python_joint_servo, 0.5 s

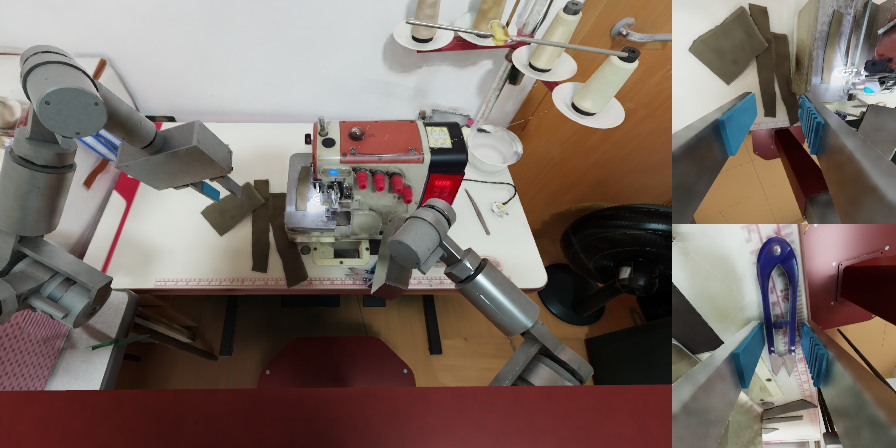R joints 123 -107 48 70 17 -95 -28, 315 -90 14, 5 20 -98, -97 25 1, 33. L joints -126 -86 124 -107 -36 114 -54, 415 209 210, 14 -30 -94, 1 -95 30, 38. Torso joints 194. Base. Head 0 60. Camera 61 -1 709, 49 0 -87, -1 -100 0
right.servo_j([2.149, -1.866, 0.831, 1.219, 0.303, -1.650, -0.484])
right.gripper.move(0.033)
left.servo_j([-2.201, -1.505, 2.160, -1.875, -0.629, 1.993, -0.934])
left.gripper.move(0.038)
torso.move(0.194)
base.move(0.000, 0.000, 0.000)
head.move(0.000, 1.046)

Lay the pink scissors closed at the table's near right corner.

right.servo_j([2.146, -1.856, 0.837, 1.262, 0.302, -1.680, -0.484])
right.gripper.move(0.054)
left.gripper.move(0.037)
head.move(0.000, 1.044)
